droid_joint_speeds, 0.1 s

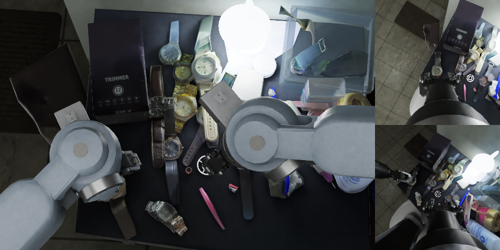R joints 5 56 -70 108 119 -41 58, 362 -28 123, 14 12 -98, 62 -79 0, 49. L joints 50 -54 10 -109 -117 21 -87, 337 174 70, 10 1 -99, 43 -90 3, 76. Camera 115 36 1101, 30 0 -95, -1 -100 0

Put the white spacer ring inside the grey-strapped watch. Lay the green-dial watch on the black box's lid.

[0.53, 0.76, -0.89, -0.77, 0.25, -0.02, -0.81, 0.54, -0.11, 0.02, 0.14, 0.05, -0.06, -0.08, -0.01, 0.26]
